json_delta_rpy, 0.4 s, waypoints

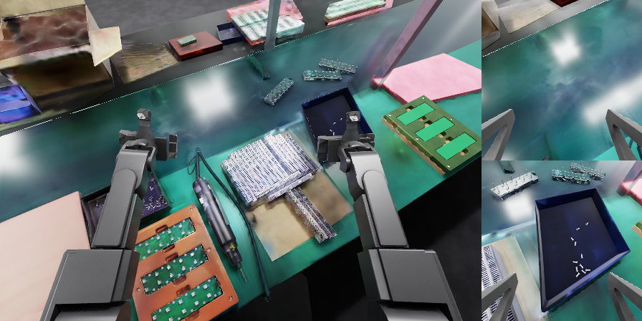R 598 -277 129, 81 -11 -57, -3 -99 14, 99. L 600 277 136, 83 10 -55, 1 -99 -16, 99. Base. Camera 219 23 660, 50 -1 -87, 0 -100 1

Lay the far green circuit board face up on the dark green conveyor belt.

{"base": {"forward": 19.4, "left": 4.7, "turn_left": -1.2}}
